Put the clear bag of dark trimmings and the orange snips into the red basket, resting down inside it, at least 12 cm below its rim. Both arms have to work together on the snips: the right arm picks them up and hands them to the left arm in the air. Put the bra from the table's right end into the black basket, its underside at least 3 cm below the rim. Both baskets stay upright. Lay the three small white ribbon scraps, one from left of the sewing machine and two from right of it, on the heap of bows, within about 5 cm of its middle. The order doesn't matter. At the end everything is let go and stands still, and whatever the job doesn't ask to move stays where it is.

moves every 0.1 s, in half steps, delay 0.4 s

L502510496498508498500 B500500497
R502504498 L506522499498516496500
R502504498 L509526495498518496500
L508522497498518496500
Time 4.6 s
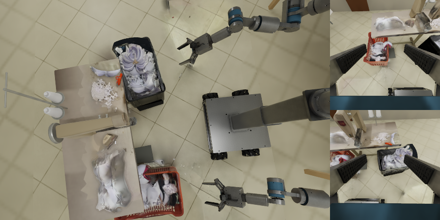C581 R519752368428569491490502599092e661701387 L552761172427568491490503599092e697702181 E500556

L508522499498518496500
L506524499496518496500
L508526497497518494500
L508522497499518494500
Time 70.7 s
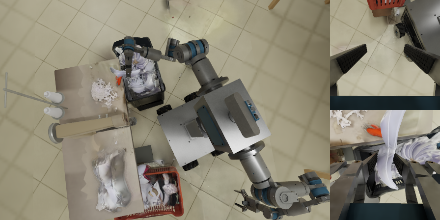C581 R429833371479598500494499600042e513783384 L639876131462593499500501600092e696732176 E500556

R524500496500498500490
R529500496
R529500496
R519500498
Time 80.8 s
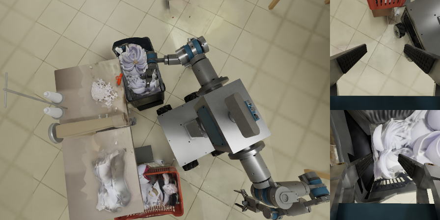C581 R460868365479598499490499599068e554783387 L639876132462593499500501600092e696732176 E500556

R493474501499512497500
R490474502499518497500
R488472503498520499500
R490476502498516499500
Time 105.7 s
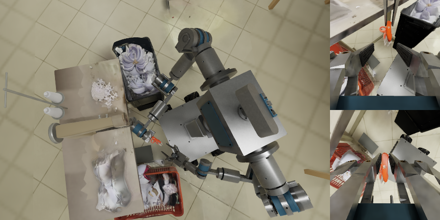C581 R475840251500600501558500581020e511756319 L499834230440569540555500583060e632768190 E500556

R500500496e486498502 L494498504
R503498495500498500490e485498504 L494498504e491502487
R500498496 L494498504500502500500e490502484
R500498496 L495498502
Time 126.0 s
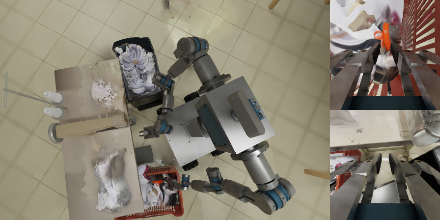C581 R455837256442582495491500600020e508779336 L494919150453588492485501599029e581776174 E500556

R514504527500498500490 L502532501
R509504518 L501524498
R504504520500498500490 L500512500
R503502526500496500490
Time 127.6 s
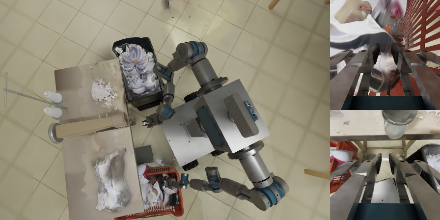C581 R460838275443582491484500599020e507790356 L493927151454588492484501599029e580785174 E500556

R499502522
R499504522500498500490
R497502525500496500490 Le505502489
R495502529 Le505502489
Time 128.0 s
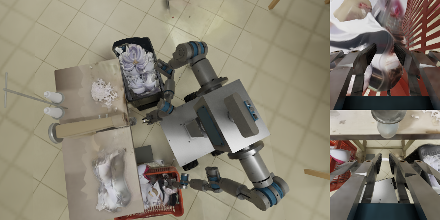C581 R459837280443582490483500598020e509790361 L494927151454588492484501599046e581785174 E500556

R497502530e513498533
R497502521500498500490e515500525
R495502520 L500490500
R492502525500496500490 L504478502
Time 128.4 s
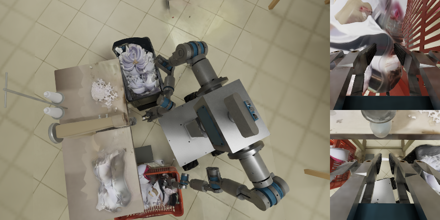C581 R459838285443582489481500598019e509790368 L492927151453588492484500599046e581785173 E500556

R491502529 L513478506
R491502529 L511478505
R493502519502498501490 L506486505
R491502518502496501490 L507486508e528506482
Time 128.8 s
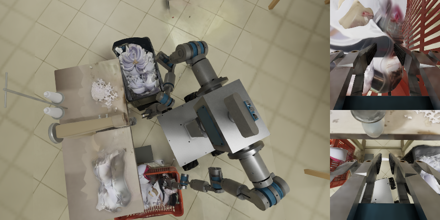C581 R458837289443582488480500598019e510789373 L492925150453588492485501599046e584786173 E500556

R488502521500496500490e510494531 L506478507e532506480
R484502525500496500490e511492534 L508476506
R484502524501496498490 L506476507
R490502517 L505484509
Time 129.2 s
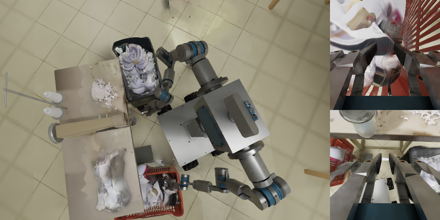C581 R456838294444582488478500598019e510787379 L493920149453588492484501599046e594790171 E500556

R488502516500496500490 L505484509
R481502517500494500490 L505480509
R479502521501494498490 L506476507
R480502519501494498490e507490528 L506476510
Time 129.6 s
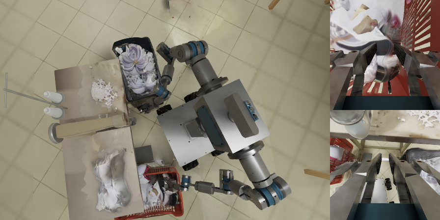C581 R454838299444582486475499597019e511785385 L494915149453588491484501599046e600791168 E500556

R484502515e514496518 L505484509
R485502513500498500490 L505484509
R481500513500494500490 L505480509
R475502515501494498490 L506478512
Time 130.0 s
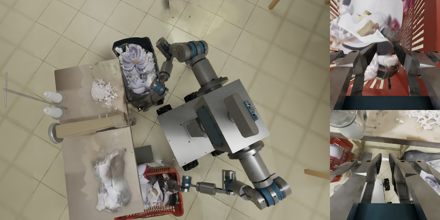C581 R450837302445582484470499595019e510782392 L494909149453588491484501599046e604791167 E500556

R474502517501496498490 L504476511
R481500511 L504484511
R481502511500496500490 L504484511
R477502511500494500490e506492516 L504478511
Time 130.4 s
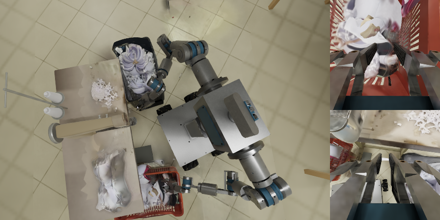C581 R446838305446583482467499594019e510780396 L495904148453588491484501599046e607792166 E500556

R473500514500494500490e505492513 L505476509
R477502511 L506476512
R482502509501498498490 L504484511
R482502509501496498490 L504486511
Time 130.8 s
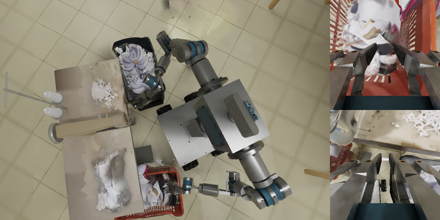C581 R443838307447583481464499593019e509778399 L495900148453588491484502599046e610792165 E500556

R477500511500494500490 L504480511
R474500512 L504476511
R473502514500496500490 L504476511
R482502509 L503484512
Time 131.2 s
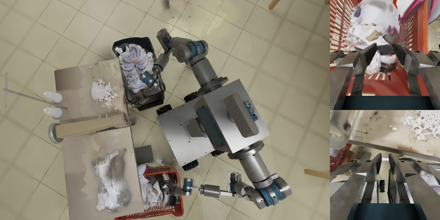C581 R437838310449583479461499592019e508776401 L495894148453588491484502599046e612791164 E500556

R482500509501496498490 L505484513
R477500511501494498490 L505480513
R473500514500496500490e501494507 L504478511
R474502512500496500490e502496505 L504476511
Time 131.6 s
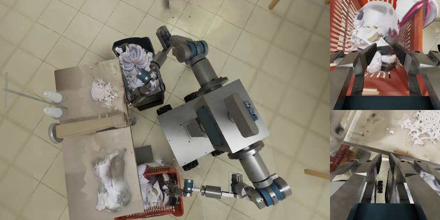C581 R432838313449583478458499591019e507774404 L496889147453588491484502599046e614791163 E500556

R483502508 L503484512
R482500509501496498490 L505486513
R477502511501494498490 L506480512
R473502514500496500490 L504476511
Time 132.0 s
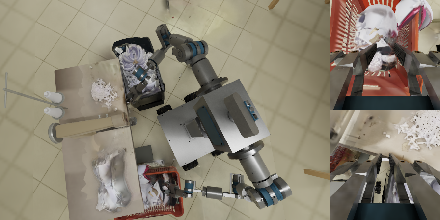C581 R427838315451584476455498589019e506772406 L496884147453588491484502599046e615791162 E500556

R474500512500496500490 L504476511
R482500509 L503484512
R483500508500496500490 L502496514
R478502509500494500490 L502504514
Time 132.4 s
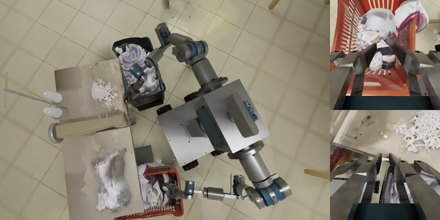C581 R424838317452584475452498588019e505770407 L497880147453588491484502599046e616791161 E500556

R474500512499494497490 L503504512
R474500512 L503504512
R481500508500498500490 L502504510
R482502509500496500490 L502502505
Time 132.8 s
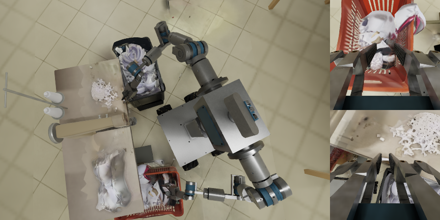C581 R419838319453584474449498586019e503769408 L497876146453588491484502599046e617790160 E500556

R477502511500494500490
R474500512
R474500512501496498490
R483500508
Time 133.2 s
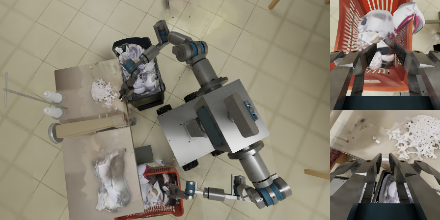C581 R415838321455585473447499585019e502767408 L497876148453588491484501599046e617790160 E500556

R481500508500496500490
R477502511
R474500512500496500490
R475500510501494498490
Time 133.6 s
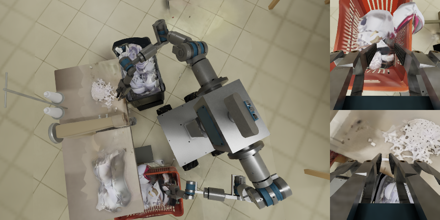C581 R409838324456585471443498582019e500766409 L497876148453588492484501599046e617790160 E500556

R483500508
R481500507498496499490
R477502511
R474502512500496500490
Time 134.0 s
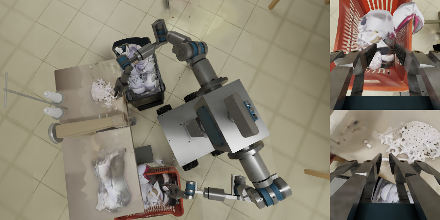C581 R404838326457585470440498580019e498765408 L497876148453588492484501599046e617790160 E500556

R475500510501494498490
R481500508
R481500507500498500490
R478502509500496500490
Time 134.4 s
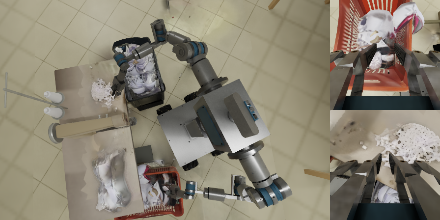C581 R400838329459586469438499578019e496765407 L497876148453588492484501599046e617790160 E500556

R474500512500494500490
R475500510500494500490
R483500508
R483502508499498497490
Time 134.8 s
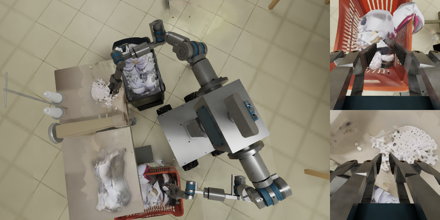C581 R395838331460586468436498577019e494764406 L497876148453588492484501599046e617790160 E500556

R478502509501496498490
R473500510500494500490
R475502510
R483502508498498499490
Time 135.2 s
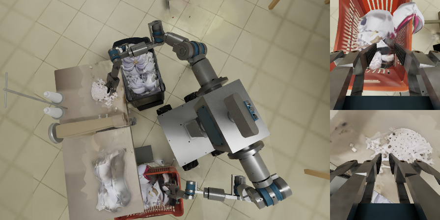C581 R391838334461586467433498574019e492764405 L497876148453588492484501599046e617790160 E500556

R484504506
R481506507
R481504507
R484504506500498500490
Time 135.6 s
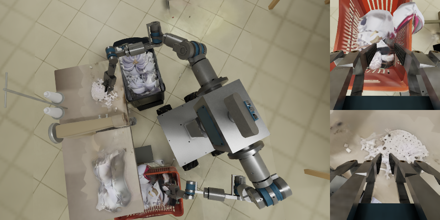C581 R386838336463586466431499572019e489763402 L497876148453588492484501599046e617790160 E500556

R486504507
R487504505
R489502504
R489502504
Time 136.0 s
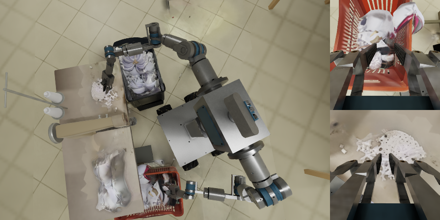C581 R383839338463586466430499572019e487763400 L497876148453588492484501599046e617790160 E500556

R489504504
R492504503
R493504501
R492504503
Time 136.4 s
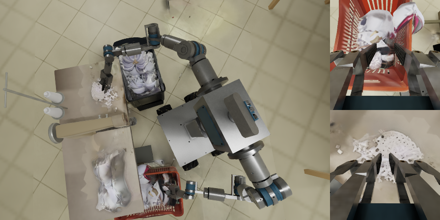C581 R380840339464586465430499571019e485763399 L497876148453588492484501599046e617790160 E500556

R492504503
R495502502
R496502500
R495504502
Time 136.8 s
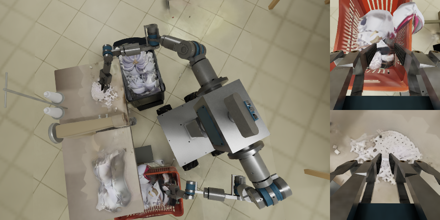C581 R378840340464587465430499571019e484763398 L497876148453588492484501599046e617790160 E500556

R492504503
R493502501
R495502502
R495502502
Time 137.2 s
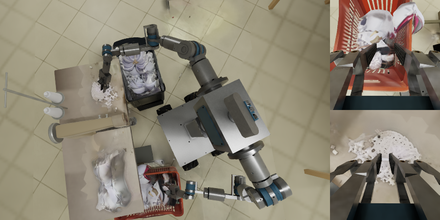C581 R377841340464587465430499571019e483763397 L497876148453588492484501599046e617790160 E500556

R493502501
R493504501
R497502501
R500500500500500500515
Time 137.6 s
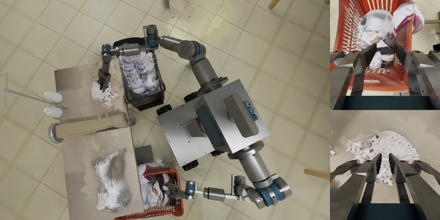C581 R376841341464587465430499571019e483763396 L497876148453588492484501599046e617790160 E500556

R500502500500500500515
R498502499500500500513
hold
hold
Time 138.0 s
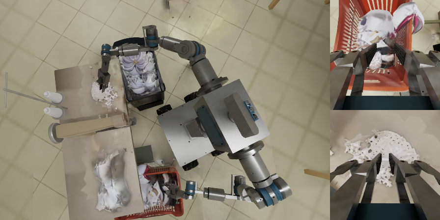C581 R375842341464587465430499571020e482763395 L497876148453588492484501599046e617790160 E500556

hold
hold
hold
hold
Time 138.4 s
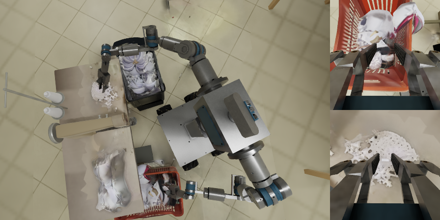C581 R375842341464587465430499571032e482763395 L497876148453588492484501599046e617790160 E500556

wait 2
R507498490501502498515
R513494482504504497515
R516492476504504497511
R516494476504502497500
R509498486
R509498485501502498500
R514496480502504496500
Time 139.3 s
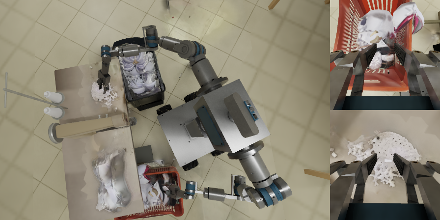C581 R376841339464587467432500573045e482763395 L497876148453588492484501599046e617790160 E500556

R516496476504504497500
R516496476504504497500
R511498485
R509498485501502498500
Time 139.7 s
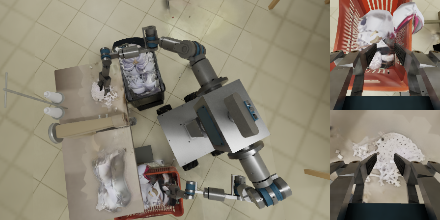C581 R379840335465589469433500574046e482763394 L497876148453588492484501599046e617790160 E500556

R514498480502504496500
R516498476
R516498476503502499500
R511500485
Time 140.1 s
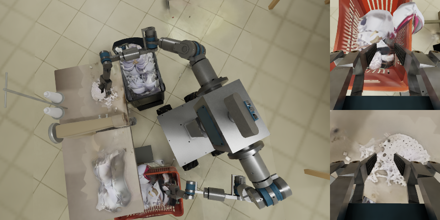C581 R382839331466590471435500576046e481763393 L497876148453588492484501599046e617790160 E500556

R511502485501502498500
R514500480502504496500
R516500476
R516500476503502499500
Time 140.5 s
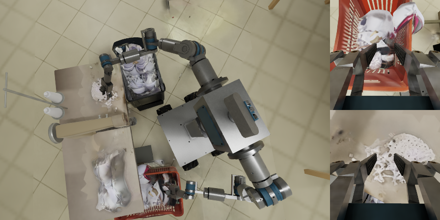C581 R385838326467590473437500577046e480764391 L497876148453588492484501599046e617790160 E500556

R511500485
R512500484501502498500
R514502480502504496500
R516502476504504497500
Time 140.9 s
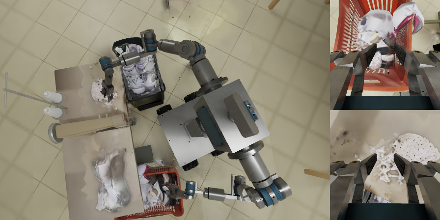C581 R388838323468591475439500579046e480765389 L497876148453588492484501599046e617790160 E500556

R517500477
R512500484
R511502485502502496500
R514502480502504496500
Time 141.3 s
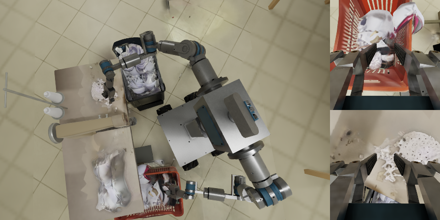C581 R391838319469592477441500581046e479765387 L497876148453588492484501599046e617790160 E500556

R516500476502504496500
R517500477
R510500483503502499500
R510502483
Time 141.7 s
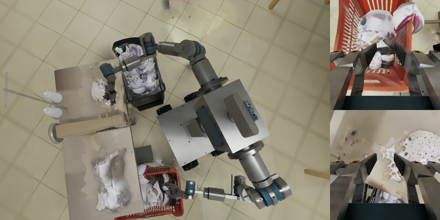C581 R393838316470593478442500581046e479766385 L497876148453588492484501599046e617790160 E500556

R514502480502502496500
R516502481502504496500
R514500480
R512500484503502499500
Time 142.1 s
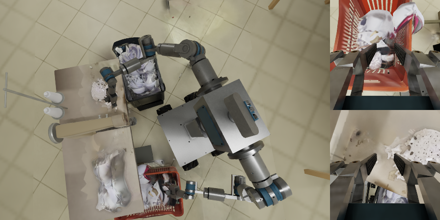C581 R396838311471594481444500583046e478766381 L497876148453588492484501599046e617790160 E500556

R507500490e500506482
R504502491501502498500
R505506489
R509506486501502498500
